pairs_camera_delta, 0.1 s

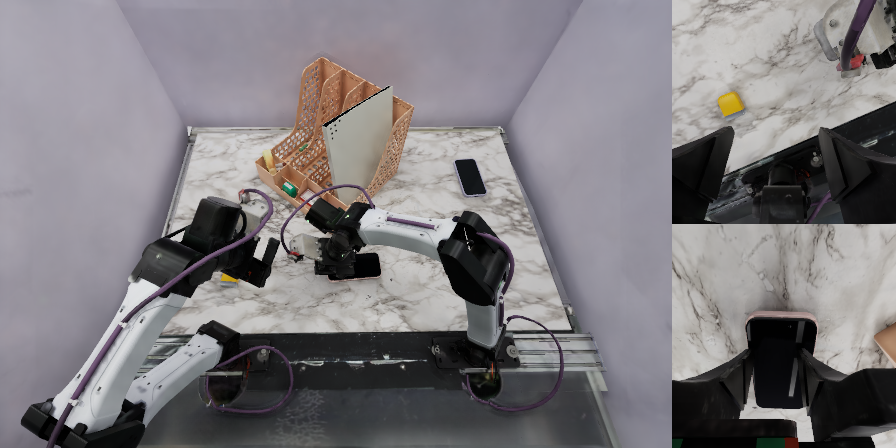R 6 115 868, -31 51 80, -13 -86 50, 44. L -189 83 707, 23 -3 97, 91 37 -21, 85. Camera 851, 0 -49 -87

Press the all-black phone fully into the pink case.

R: position x=-5 y=-2 z=+8 rotation rx=+0.6 ry=+0.7 rz=+1.3 grip=-1 | L: position x=+0 y=+0 z=+0 rotation rx=-0.1 ry=+0.0 rz=+0.1 grip=+1
